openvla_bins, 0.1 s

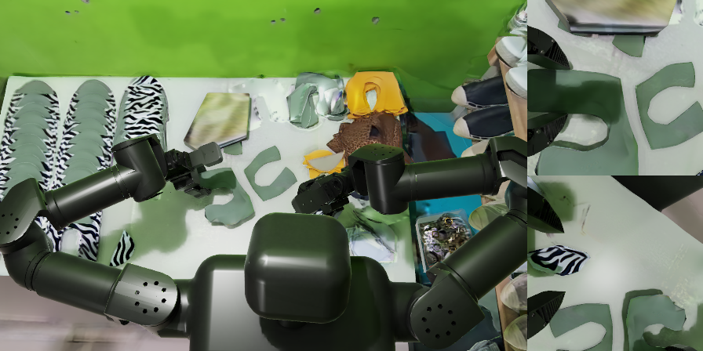R 119 89 1149, -31 38 87, -47 -86 21, 72. L -167 16 1231, 30 19 94, 28 92 -27, 55. Camera 1207, 0 -32 -95

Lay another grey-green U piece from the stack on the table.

128 128 128 128 128 128 198 128 129 129 128 128 128 109
